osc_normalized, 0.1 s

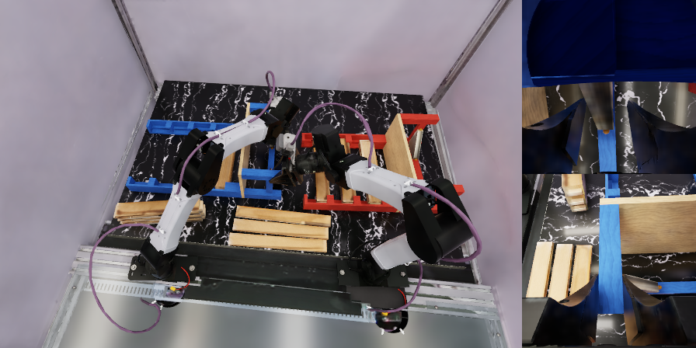R 246 -16 144, 4 93 -36, 100 -5 -1, 23. L 453 -15 44, 62 -2 -79, -8 -100 -3, 46. Camera -193 -1 899, 51 3 -86, 3 -100 -1

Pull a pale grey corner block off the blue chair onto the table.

[0.000, 0.000, 0.000, 0.000, 0.000, 0.000, 1.00, -0.004, 0.000, 0.001, 0.000, 0.000, 0.000, -0.07]
